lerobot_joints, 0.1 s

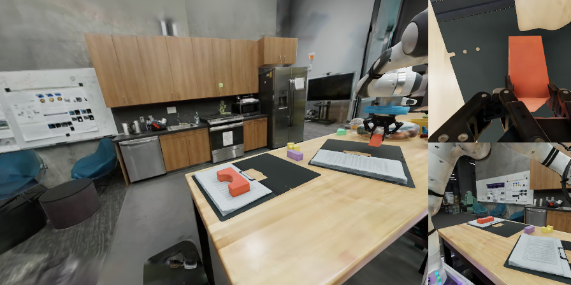R joints -44 27 -24 -96 15 123 18, 298 -608 78, 3 -1 -100, 100 -2 3, 33. Camera 152 499 369, 81 -51 -30, -56 -82 -10
{"j1.pos": -43.9, "j2.pos": 27.0, "j3.pos": -24.1, "j4.pos": -96.0, "j5.pos": 15.3, "j6.pos": 123.1, "j7.pos": 17.7, "grip.pos": 40}

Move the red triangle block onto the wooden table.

{"j1.pos": -39.2, "j2.pos": 19.4, "j3.pos": -25.4, "j4.pos": -104.8, "j5.pos": 10.7, "j6.pos": 123.7, "j7.pos": 22.5, "grip.pos": 0}
